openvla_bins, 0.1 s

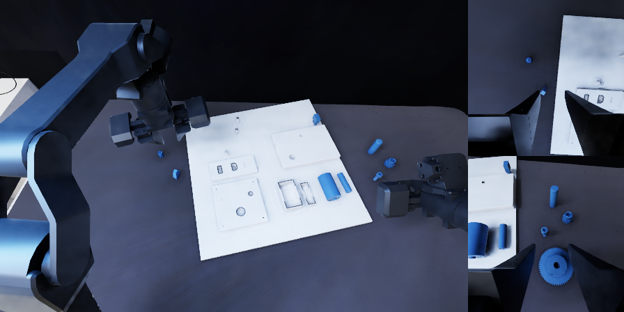R 357 61 501, -2 -19 98, 100 -7 1, 43. L -142 -38 526, 1 42 91, 96 -25 11, 32. Camera 538, -4 -53 -85

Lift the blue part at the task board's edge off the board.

129 130 129 127 128 126 129 128 128 128 128 128 128 94
